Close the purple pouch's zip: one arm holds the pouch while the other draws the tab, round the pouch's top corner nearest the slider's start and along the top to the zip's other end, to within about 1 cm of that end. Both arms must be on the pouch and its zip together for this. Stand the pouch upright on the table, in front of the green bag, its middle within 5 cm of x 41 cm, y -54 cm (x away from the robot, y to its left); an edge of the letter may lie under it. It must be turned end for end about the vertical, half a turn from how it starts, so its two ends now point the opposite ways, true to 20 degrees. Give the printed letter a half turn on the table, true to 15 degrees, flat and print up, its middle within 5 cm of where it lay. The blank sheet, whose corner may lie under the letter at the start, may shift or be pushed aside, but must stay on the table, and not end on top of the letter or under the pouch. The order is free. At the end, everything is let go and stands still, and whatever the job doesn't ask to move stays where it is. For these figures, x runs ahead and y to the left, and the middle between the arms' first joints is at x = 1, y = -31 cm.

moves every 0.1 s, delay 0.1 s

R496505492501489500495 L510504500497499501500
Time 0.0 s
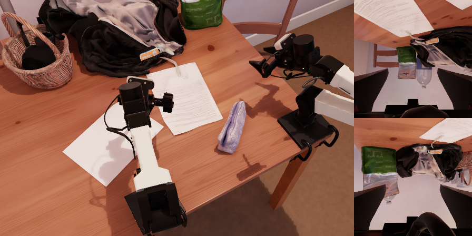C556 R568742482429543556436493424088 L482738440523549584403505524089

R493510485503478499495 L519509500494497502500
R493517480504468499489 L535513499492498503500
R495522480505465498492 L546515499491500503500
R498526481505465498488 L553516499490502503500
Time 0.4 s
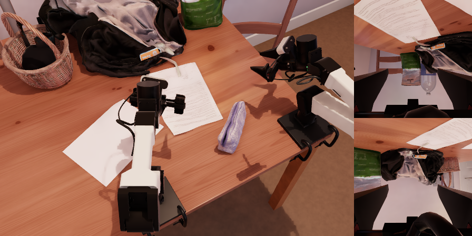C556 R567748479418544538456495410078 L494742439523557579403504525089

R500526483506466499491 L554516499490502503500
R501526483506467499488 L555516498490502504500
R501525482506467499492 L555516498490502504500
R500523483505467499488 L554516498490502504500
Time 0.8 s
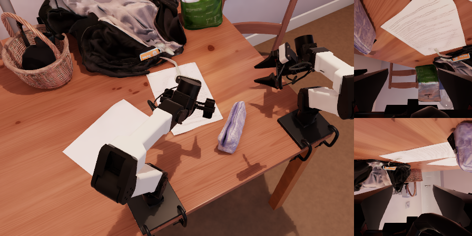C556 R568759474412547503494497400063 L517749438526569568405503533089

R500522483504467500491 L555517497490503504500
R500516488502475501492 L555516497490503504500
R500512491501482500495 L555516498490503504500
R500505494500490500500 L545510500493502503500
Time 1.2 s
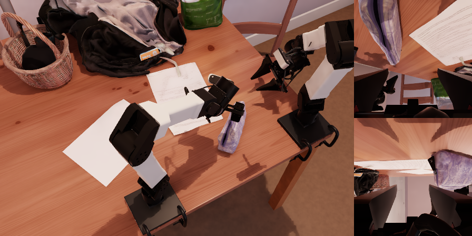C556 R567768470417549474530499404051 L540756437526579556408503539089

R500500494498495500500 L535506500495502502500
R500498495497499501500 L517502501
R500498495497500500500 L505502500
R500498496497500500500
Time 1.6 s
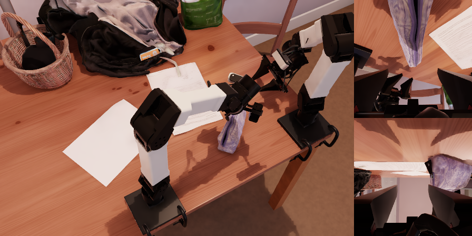C556 R568769469419549470536501407050 L552758437526582551409503541089

R499499496497500500500
R499499496497500500500 L499502501
R500499498
hold
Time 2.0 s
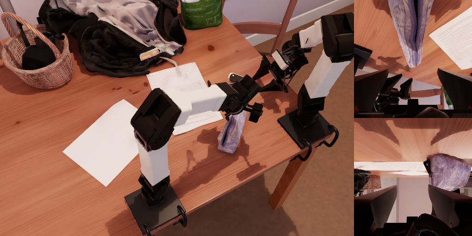C556 R567769468419549468536499407050 L552758436526582550409503541089

hold
hold
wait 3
L501512500501499499500
L503524500502499498500
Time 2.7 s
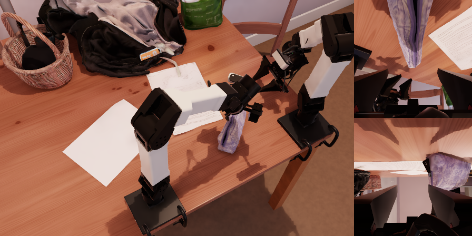C556 R568769468419549468536498407050 L551759437525583550409503541089

L502530497
L503529495
L502527494501500499500
L501525493
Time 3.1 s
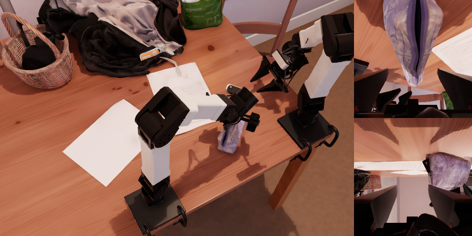C556 R568769468419549468536498407050 L551771435525582551409503540089

L500518494501499500489
L500513495500500500489
L501506498500500500494
L501502499
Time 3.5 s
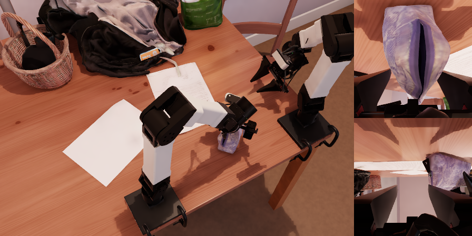C556 R568769468419549468535498407050 L550778432524583550408502540078

L502500499
hold
hold
hold
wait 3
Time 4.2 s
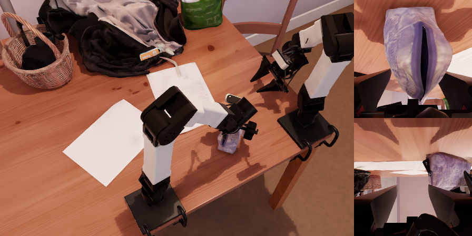C556 R568768468419549468535498407050 L551778432525583550409503540078

hold
L500500500501500500460
L500500500501500500460
L499500500500500500460
L500500500500500500460
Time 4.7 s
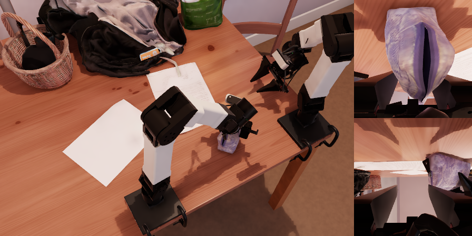C556 R568768468419549468535498407050 L551779432525583551409502540048

L500500500500500500460
L500500500500500500460
L497494502499501501490
L495488503498501502490
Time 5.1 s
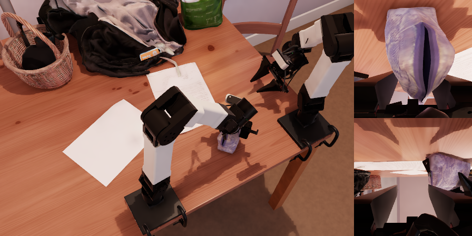C556 R568768468419549468535498407050 L551778432524583551409502540048

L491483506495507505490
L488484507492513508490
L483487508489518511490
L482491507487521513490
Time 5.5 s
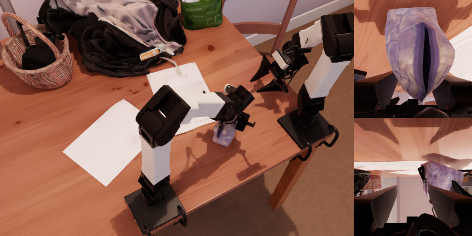C556 R568768468419549468535498407050 L547772435523587543412499548048

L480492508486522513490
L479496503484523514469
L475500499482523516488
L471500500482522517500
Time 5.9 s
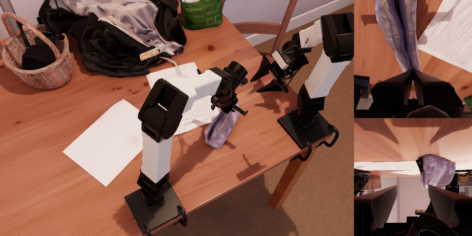C556 R568768468419549468535498407050 L541767441518595526427495568000

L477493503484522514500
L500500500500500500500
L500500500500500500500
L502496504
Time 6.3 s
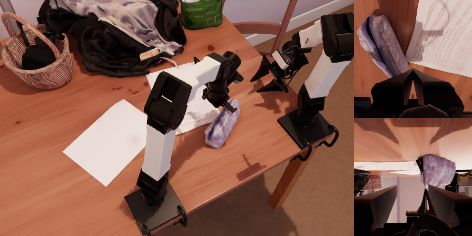C556 R568768468419549468535498407050 L535767443508599514438494578000

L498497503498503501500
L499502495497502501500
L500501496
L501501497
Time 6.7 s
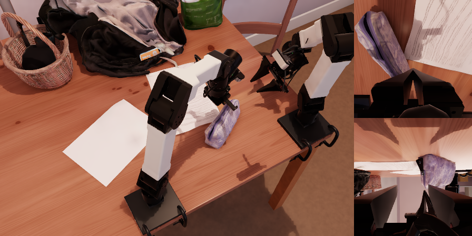C556 R568768468419549468535498407050 L535765444508599514439494579000

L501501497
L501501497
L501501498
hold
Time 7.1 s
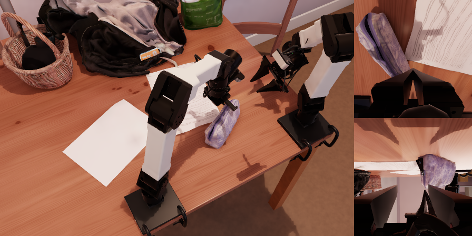C556 R568768468419549468535498407050 L535766444508599513439494579000

hold
hold
hold
L505493497501499499540
L509487494501498499540
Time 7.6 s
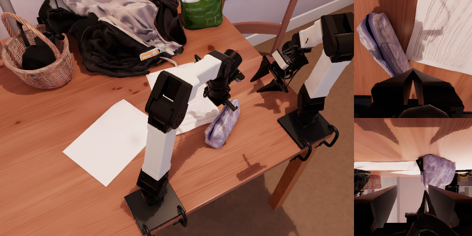C556 R568768468419549468535498407050 L535766443508599513439495579006

L511486495505494493540
L511489496509490488540
L510492497511488485540
L511494497512487484527
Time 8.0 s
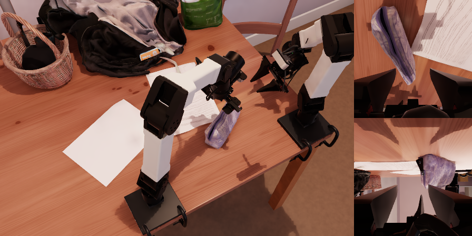C556 R568768468419549468535498407050 L539762440516597520433496575069

L510495497511487484511
L510495497512486483500
L510495497512487484500
L509494497512487484500
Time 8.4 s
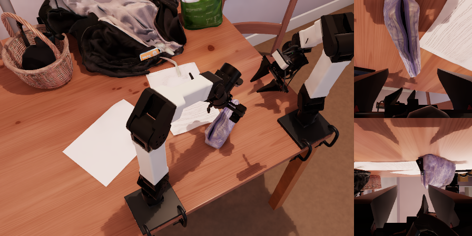C556 R568768468419549468535498407050 L542761437530589535423501564088

L506508500508491490500
L503521501505496495500
L500528501503498498500
L499527500503498499500
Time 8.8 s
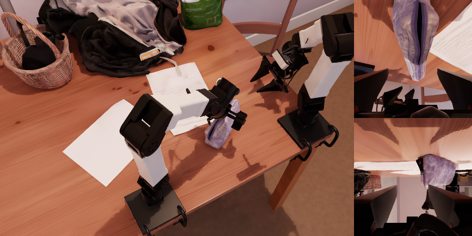C556 R568768468419549468535498407050 L543767434535583542419505558088

L500525500503498499500
L499524499503498499500
L498518499502499499489
L498512499502499499489
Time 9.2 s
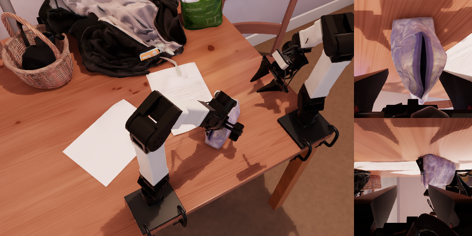C556 R568768468419549468535498407050 L542779432534584542419504558086

L500504502502499499494
L501499503
L501497504
L501497504
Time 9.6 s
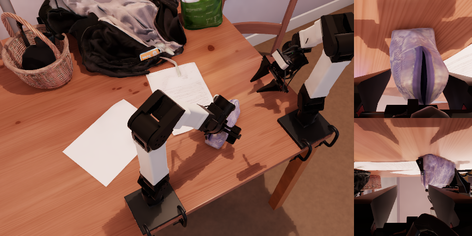C556 R568768468419549468535498407050 L541782431534584542419504558078

L501497504
L501497504
L500498503
L500498502
hold
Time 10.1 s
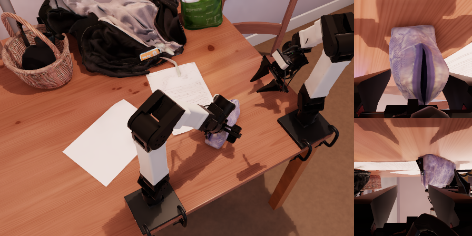C556 R568768468419549468535498407050 L541781431535583543418504558078

hold
hold
L500500500500500500460
L500500500500500500460
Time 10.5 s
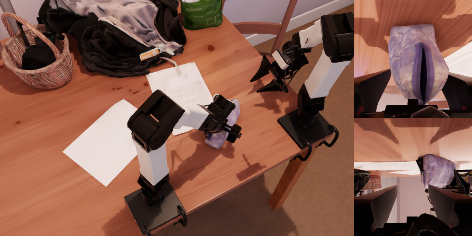C556 R568768468419549468535498407050 L541781432535583544418504557070

L500500500500500500460
L500500500500500500460
L500500500500500500460
L500500500500500500460
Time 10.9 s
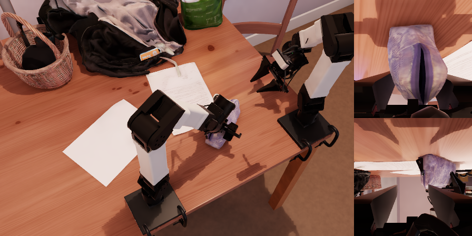C556 R568768468419549468535498407050 L541781432535583544418504557052

L498495501499500501490
L496490502498501502490
L492485504496505505490
L489484505493509508490
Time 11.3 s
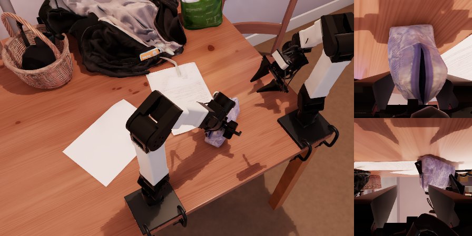C556 R568768468419549468535498407050 L540778433533584543418503558052

L485485506490513511490
L483487506488516514490
L482489505487518515490
L483488505487518515490
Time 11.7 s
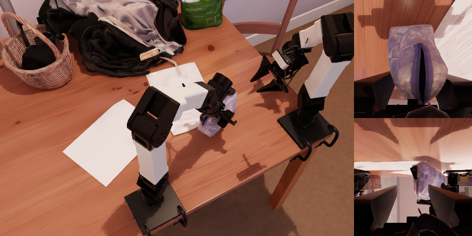C556 R568768468419549468535498407050 L536772437526592529427499568052

L483488505487517515490
L483487504486517515490
L482487504486517515490
L480486504486517515490
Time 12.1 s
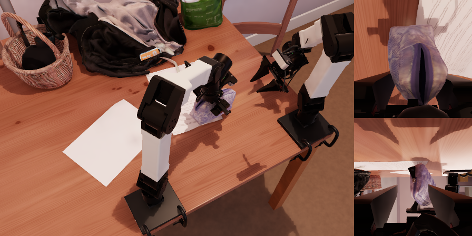C556 R568768468419549468535498407050 L530766441512599511442498582052

R488504502500502500500 L480485506486517515490
R476508504501504500500 L481485507487516514490
R462512498501504501500 L487487506490513511490
R453515492500504501500 L491489505492509508490
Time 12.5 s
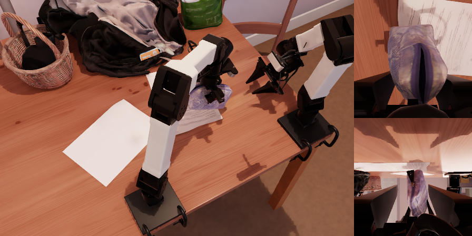C556 R562771467419549469535499406050 L525760446496600498459500591052

R459514488499502501500 L495494501495505504490
R469514489499501500500 L495499496496502502490
R483509494 L497500494497501501490
R492502502 L498501495497501500490
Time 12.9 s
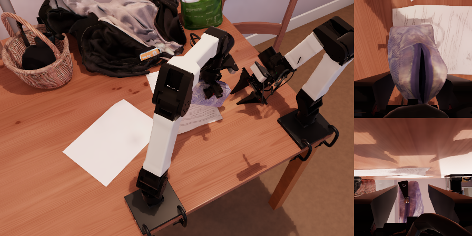C556 R549777460419548466537497407050 L523758448491600495464501593052

R497500504 L498501496497501500490
R499501503 L498500496
R499501503 L499500496
R499501503 L501500497
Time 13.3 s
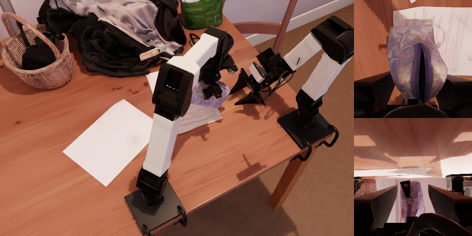C556 R548777460419548467536497407050 L523758447491599494465503594052

R500501502 L501501499
L500501499
hold
hold
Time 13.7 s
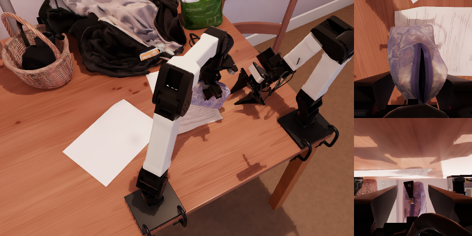C556 R548777461419549468536498407050 L523758447491599493465504594052

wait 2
R491503500501501500495
R482506499501501500495
R479507498501501500494
R480507496501500500494
R484504496
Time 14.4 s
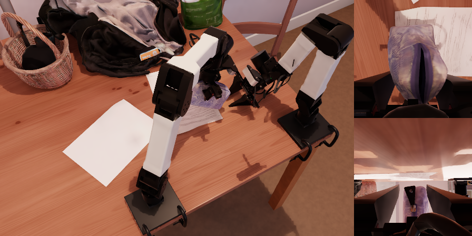C556 R543780459420550468536498407043 L523759447491599492465504594052

R489501497
R494500499500500501494
R497500500500500500495
R498499500500500500494
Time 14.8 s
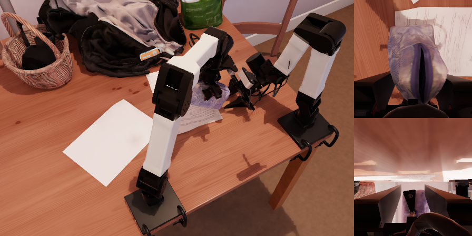C556 R539782458420550468536498407037 L523759447491599492465504594052

R499499500500500500494
R499499500500499500494
R499499500500499500494
R500500500500500501494
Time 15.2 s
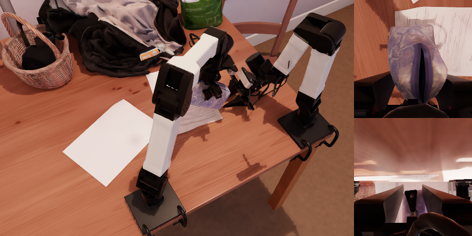C556 R539781458420550468536498407029 L523758447491599493465504594052

R500500499500500501494
R500499500500499501494
R500499500500499500494
R500500499500500500494
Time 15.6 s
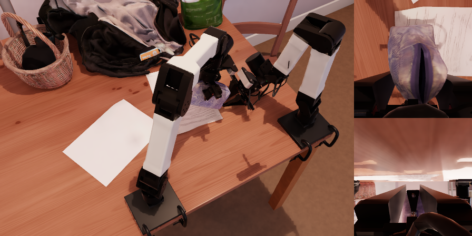C556 R539781458420550468536498407022 L523758447491599493465504594052

R500500499500500500495
R500500500500500500495
R500500500500500500507
hold
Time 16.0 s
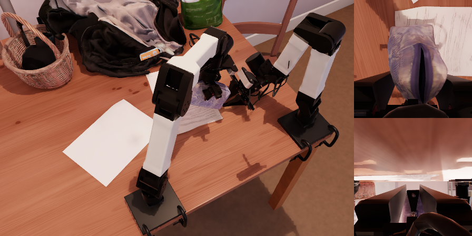C556 R539781458420550468536498407021 L523758447492599492465504594052

hold
hold
R503502500501500496500 L501500502502500497490
R506504500501500493500 L502501504504500493490
R508505500503500488500 L501504504505500489490
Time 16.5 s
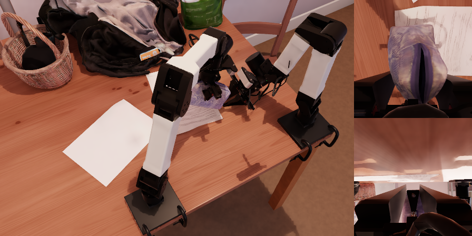C556 R539781458421551468536498407021 L523759447493600493465504594052

R510506501504501485500 L500507504506501486490
R511507502505501483500 L500510504508501484490
R512507502505501482500 L499512505508501483490
R512508502506501480500 L499514505509501482490
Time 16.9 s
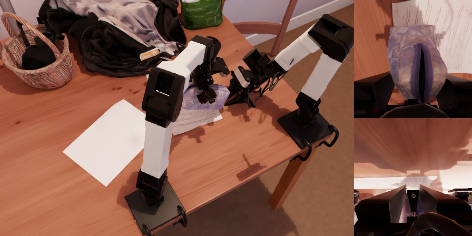C556 R541781459429565471536498407021 L521762446509600499465504594052

R511508502506502480500 L498515504509501482490
R510508502506502480500 L497517504509501482490
R510508503506502480500 L497519504509501482490
R509507502506501481500 L496520504508501483490
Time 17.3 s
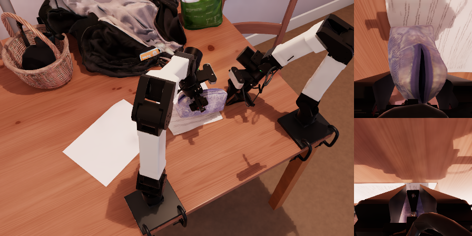C556 R542782459445580477537499407021 L519770445531595508466504594052

R507507502505502482500 L495521503507501485490
R505506501505502485500 L494521501506501487490
R503505501504502487500 L493520500505500490490
R502504501503501490500 L493517499503499494490
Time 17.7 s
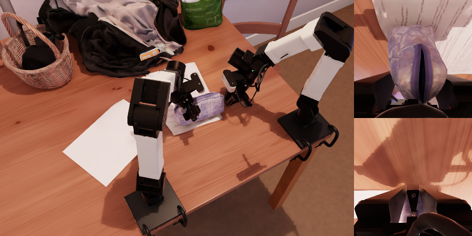C556 R543784459461591483537498407021 L518777445550586514467504594052

R503504501502501493500 L493515497501499497490
R504499501501501495500 L494510498
R504494502501502496500 L494506499
R505489502500502497500 L494505499499499503490
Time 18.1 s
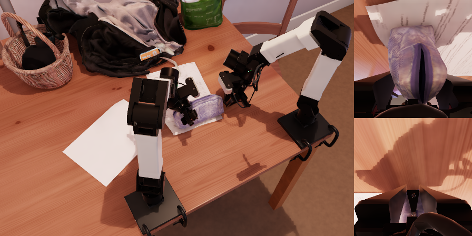C556 R543785459468594485537498407021 L517780444556581516468504595052

R504485501 L494506498499499504490
R503483501 L493507498499498504490
R503482501 L492507498498498505490
R501482500 L493506498498498504490
